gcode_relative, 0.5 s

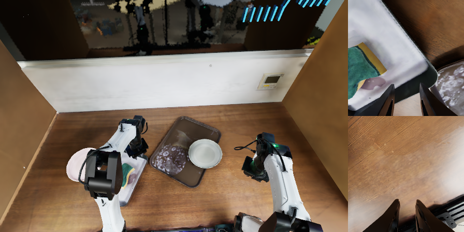R 194 -318 151, 5 -5 -100, -57 -82 1, 19. L 353 189 85, -6 5 -100, 49 -87 -7, 29. Camera -69 26 889, 65 -3 -76, -6 -100 -1

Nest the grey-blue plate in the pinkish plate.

T1 G91 G1 X0.0 Y0.0 Z0.0 A0.0 B0.0 C0.0 S19.6
T2 G91 G1 X-10.4 Y-53.6 Z-0.6 A-3.9 B-1.6 C3.0 S29.6
